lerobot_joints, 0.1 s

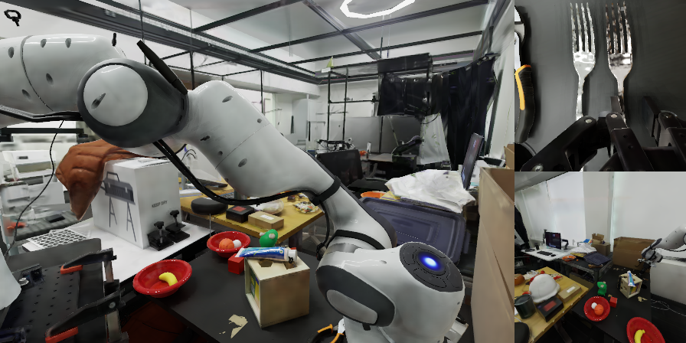R joints -27 81 -14 -61 51 136 109, 622 -375 23, 26 24 -94, 6 -97 -23, 26. Camera 205 -571 519, 55 82 -19, 83 -56 -2
{"j1.pos": -26.5, "j2.pos": 81.0, "j3.pos": -13.7, "j4.pos": -60.7, "j5.pos": 51.0, "j6.pos": 136.5, "j7.pos": 109.3, "grip.pos": 30}

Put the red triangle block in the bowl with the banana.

{"j1.pos": -26.1, "j2.pos": 78.3, "j3.pos": -14.0, "j4.pos": -63.9, "j5.pos": 51.0, "j6.pos": 136.5, "j7.pos": 108.6, "grip.pos": 31}
